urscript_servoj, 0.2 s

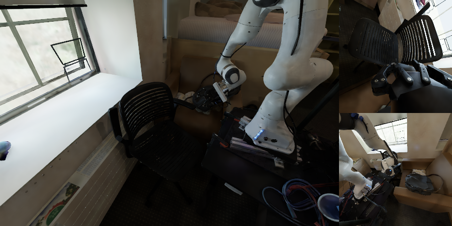R joints -38 26 3 -148 98 128 -50, 406 -88 52, 59 55 -59, 74 -9 66, 55. Camera 117 689 620, 43 -63 -64, -82 -58 2
servoj([-0.6692, 0.4584, 0.0544, -2.5752, 1.7080, 2.2328, -0.8737])
rq_move(95)

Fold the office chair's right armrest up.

servoj([-0.7088, 0.6260, 0.0426, -2.5001, 1.7571, 2.1498, -1.0783])
rq_move(72)
